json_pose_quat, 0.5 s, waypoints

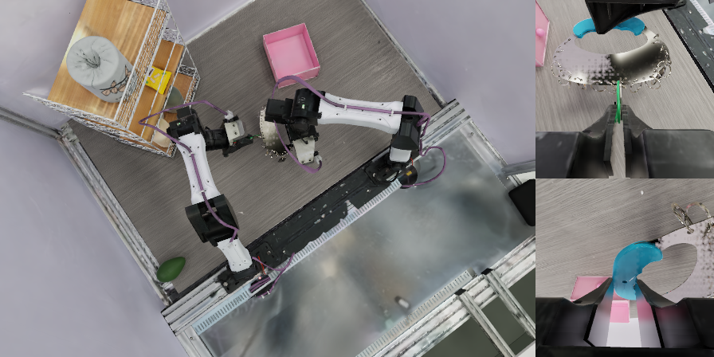R 281 -84 143, -3 -2 -100, 35 94 -3, 28. L 316 64 164, -36 -86 -37, -93 37 6, 4. Camera 90 154 1181, 9 -6 -99, -58 -81 0
{"right": {"position": [0.281, -0.084, 0.143], "rotation": [0.011, -0.176, -0.984, 0.013], "gripper": 0.028}, "left": {"position": [0.316, 0.064, 0.164], "rotation": [0.480, 0.480, -0.673, 0.294], "gripper": 0.004}}

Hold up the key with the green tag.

{"right": {"position": [0.284, -0.081, 0.142], "rotation": [0.008, -0.176, -0.984, 0.005], "gripper": 0.000}, "left": {"position": [0.315, 0.066, 0.192], "rotation": [0.470, 0.471, -0.674, 0.320], "gripper": 0.001}}
